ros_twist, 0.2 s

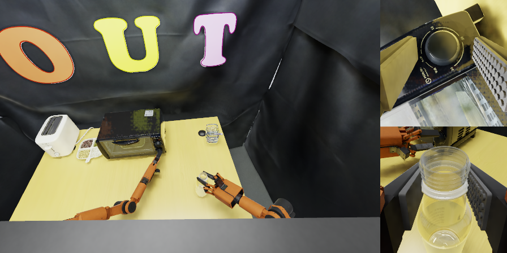R 385 -63 187, 65 64 -42, 70 -71 0, 33. L 581 181 67, 95 -25 -18, -5 46 -89, 49. Base. Camera 56 0 919, 66 -1 -75, -1 -100 0

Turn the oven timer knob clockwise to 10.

right_twist: {linear: {x: 0.000, y: 0.000, z: 0.000}, angular: {x: 0.00, y: 0.00, z: 0.00}}
right_gripper: {position: 0.030}
left_twist: {linear: {x: 0.068, y: 0.003, z: 0.019}, angular: {x: 0.00, y: -0.04, z: 0.00}}
left_gripper: {position: 0.051}
cmd_vel: {linear: {x: 0.000, y: 0.000}, angular: {z: 0.00}}
